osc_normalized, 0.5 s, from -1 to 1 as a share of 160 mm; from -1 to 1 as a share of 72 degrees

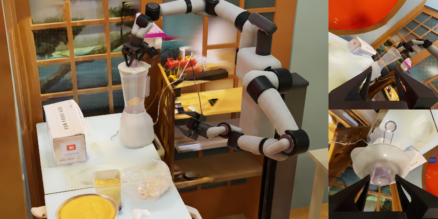R 418 -372 399, 15 -19 -97, 78 63 0, 61. L 314 -24 273, 67 -72 17, -52 -29 80, 54. Camera 890 1701 1203, -26 -86 -44, -96 28 0

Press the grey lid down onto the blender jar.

[-0.041, 0.387, 0.189, -0.102, -0.029, -0.027, -0.40, 0.000, 0.000, 0.000, 0.000, 0.000, 0.000, -0.22]
